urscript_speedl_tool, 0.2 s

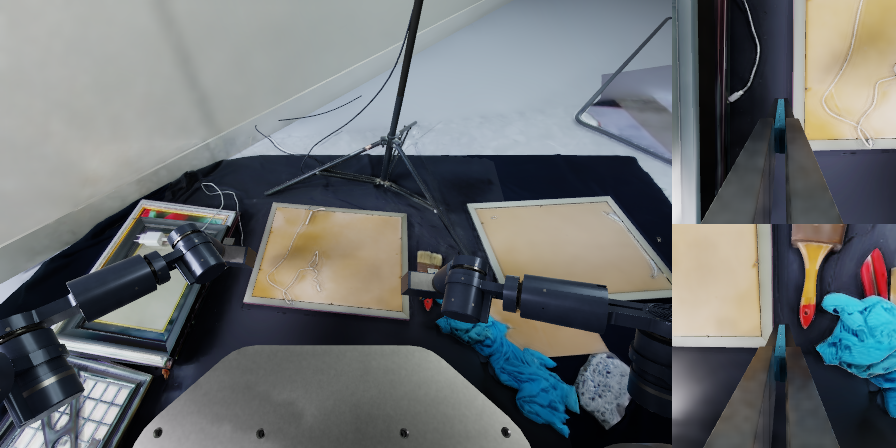R 246 823 361, -3 97 23, 99 5 -10, 0. L -282 820 459, 5 94 33, 99 -2 -11, 0. Base. Camera 921, 1 81 59, 100 -1 0

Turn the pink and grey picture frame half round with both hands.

speedl(in_tool([-0.006, 0.002, 0.038, 0.00, 0.00, 0.00]), a=5) # right
rq_move(255) # right
speedl(in_tool([0.017, 0.017, 0.022, 0.01, 0.26, -0.05]), a=5) # left
rq_move(255) # left
set_base([0.000, 0.000, 0.00])
